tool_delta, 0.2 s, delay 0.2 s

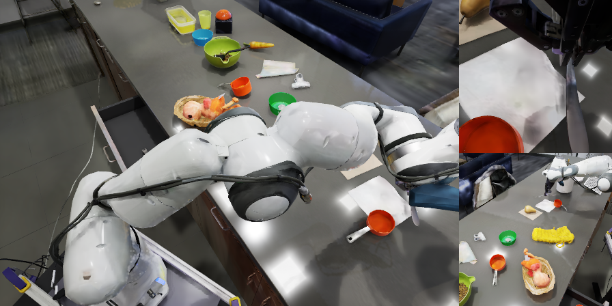R 555 695 407, 24 96 17, 95 -19 -25, 8. Camera 781, 0 78 63, 100 0 0

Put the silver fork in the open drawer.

R535336438501499497492
